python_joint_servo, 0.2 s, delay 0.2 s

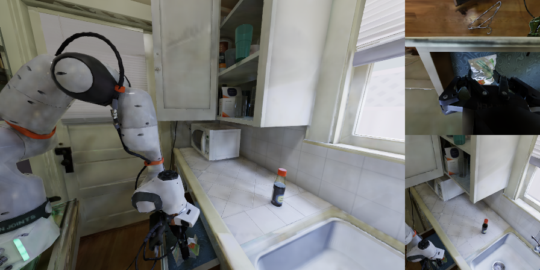R joints -32 42 4 -136 10 187 -21, 431 -240 -146, 14 -5 -99, 32 95 0, 66. Camera 216 -617 415, 62 76 -19, 78 -63 1
arm.servo_j([-0.561, 0.730, 0.074, -2.366, 0.180, 3.264, -0.371])
arm.gripper.move(0.066)

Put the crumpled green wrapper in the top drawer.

arm.servo_j([-0.573, 0.792, 0.082, -2.332, 0.174, 3.297, -0.380])
arm.gripper.move(0.027)
